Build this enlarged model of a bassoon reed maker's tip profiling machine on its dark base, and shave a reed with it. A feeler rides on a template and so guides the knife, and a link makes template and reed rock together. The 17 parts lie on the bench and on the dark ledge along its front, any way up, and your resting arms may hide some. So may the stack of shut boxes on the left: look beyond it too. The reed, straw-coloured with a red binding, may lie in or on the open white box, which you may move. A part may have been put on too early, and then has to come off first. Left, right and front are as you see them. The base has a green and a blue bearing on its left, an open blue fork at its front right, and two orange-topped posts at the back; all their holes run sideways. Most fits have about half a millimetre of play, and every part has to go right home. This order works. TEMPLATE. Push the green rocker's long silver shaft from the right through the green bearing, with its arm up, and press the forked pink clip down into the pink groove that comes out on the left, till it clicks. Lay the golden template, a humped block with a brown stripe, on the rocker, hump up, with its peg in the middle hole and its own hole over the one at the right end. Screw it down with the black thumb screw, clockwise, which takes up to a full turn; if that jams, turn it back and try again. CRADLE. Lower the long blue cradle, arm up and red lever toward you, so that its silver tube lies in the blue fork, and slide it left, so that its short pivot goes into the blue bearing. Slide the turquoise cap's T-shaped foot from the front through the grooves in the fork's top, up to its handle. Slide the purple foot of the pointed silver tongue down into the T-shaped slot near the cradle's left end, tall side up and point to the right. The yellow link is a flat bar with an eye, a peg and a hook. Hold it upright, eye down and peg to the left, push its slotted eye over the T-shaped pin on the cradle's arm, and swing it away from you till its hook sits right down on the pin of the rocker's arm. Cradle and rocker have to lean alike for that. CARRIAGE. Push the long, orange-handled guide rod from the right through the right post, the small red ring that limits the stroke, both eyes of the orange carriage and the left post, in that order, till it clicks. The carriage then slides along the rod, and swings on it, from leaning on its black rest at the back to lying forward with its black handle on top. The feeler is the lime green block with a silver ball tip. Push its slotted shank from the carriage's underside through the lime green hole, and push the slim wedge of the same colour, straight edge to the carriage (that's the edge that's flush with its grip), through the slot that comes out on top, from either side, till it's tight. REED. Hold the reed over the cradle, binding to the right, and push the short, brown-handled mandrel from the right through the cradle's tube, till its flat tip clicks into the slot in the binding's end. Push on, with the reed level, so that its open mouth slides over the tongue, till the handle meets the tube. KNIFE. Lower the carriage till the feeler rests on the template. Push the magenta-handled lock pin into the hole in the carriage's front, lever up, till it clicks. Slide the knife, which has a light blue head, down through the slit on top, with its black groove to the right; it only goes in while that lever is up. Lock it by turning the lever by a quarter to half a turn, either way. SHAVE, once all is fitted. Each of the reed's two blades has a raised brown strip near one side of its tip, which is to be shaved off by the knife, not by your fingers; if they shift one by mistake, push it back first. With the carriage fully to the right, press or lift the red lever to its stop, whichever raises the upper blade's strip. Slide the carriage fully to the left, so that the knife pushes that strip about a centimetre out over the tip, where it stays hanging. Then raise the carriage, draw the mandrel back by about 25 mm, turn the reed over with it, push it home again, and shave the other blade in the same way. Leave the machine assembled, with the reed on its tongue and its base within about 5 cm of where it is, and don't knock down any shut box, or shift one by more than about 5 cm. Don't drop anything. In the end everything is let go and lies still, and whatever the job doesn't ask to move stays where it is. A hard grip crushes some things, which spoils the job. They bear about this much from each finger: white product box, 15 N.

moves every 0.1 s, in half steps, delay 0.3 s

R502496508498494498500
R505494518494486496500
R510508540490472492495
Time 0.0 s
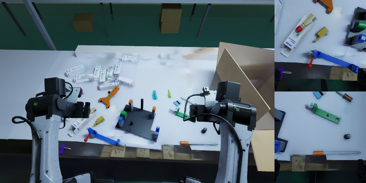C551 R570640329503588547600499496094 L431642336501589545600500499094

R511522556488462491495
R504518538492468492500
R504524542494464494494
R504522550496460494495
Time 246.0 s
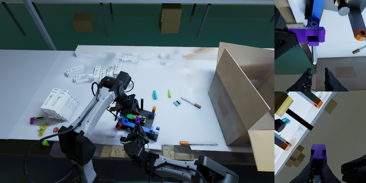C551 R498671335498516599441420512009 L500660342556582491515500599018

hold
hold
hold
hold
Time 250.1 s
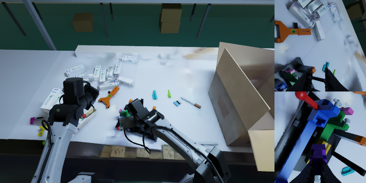C551 R493675341473586544481451585009 L447633359510558581555429544018

R500500490488502501492 L490462510518494503500
R500498494490502500492 L494476510512496501500
R500500496492502500492 L500484508508498500500
R502502496 L502492504
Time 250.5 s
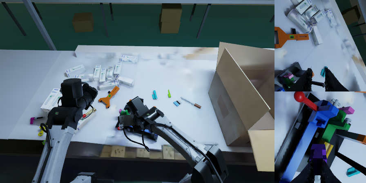C551 R493675341472587540485455588009 L445630359506553585555427541018

R504504496 L504498502
L504500500
L504502498
L502504498
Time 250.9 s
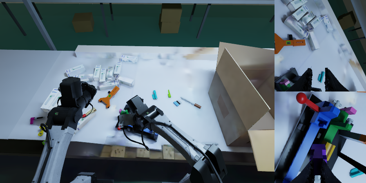C551 R493675340472589537486458590009 L444627360504549587555426539018

L502504498
L502504498
L502502498
L502504498
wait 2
R494494506490510504492
R491490512481520511492
R485490517471530513492
R484496509465536512492
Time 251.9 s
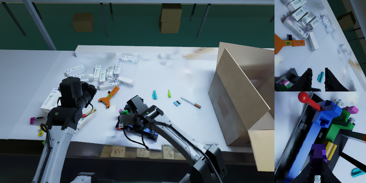C551 R493675340473589537487459590009 L444627360504548587555426539018

R474504501460540506492
R468512498458542500492
R468520494462540496492
R471526487464538492492
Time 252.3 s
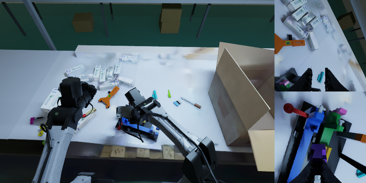C551 R489672346471590532502467594009 L444627360504549587554426539018

R477530475469530489492
R481528475473526489492
R495534476481520489492
R501534480488514491492
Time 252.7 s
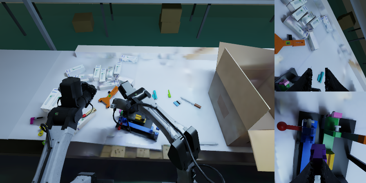C551 R483673350476594524522482596009 L444627360504549587554426539018

R505534482492508490492
R505532484492504490492
R505536484494502490492
R505540484494500490492
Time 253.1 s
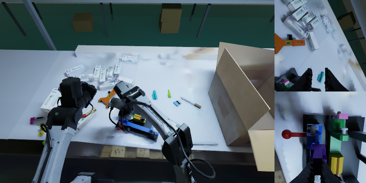C551 R481675350478596519531488594009 L444627360504549587554426539018

R505540484494500490492
R503534488496498492492
R502530490498498492492
R502530490498498492492
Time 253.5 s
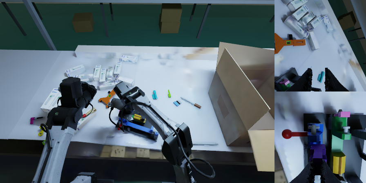C551 R481677349479596518532490594009 L444627360504549587554426539018

R502532490498498492492
R502532490498498492492
R502532490498498492492
R502530490498498492492
